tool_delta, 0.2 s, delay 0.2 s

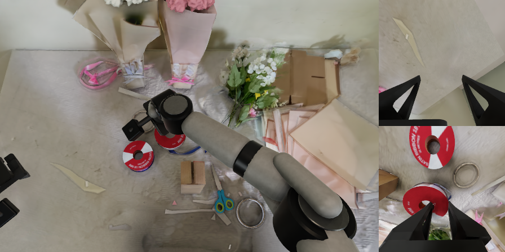R -51 666 254, 0 100 0, -56 0 83, 33. L -427 627 73, -1 100 0, -72 -1 -69, 88. Camera 764, 3 93 36, 100 -3 0

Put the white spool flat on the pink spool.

R599514497501501500484 L500500500500500500501
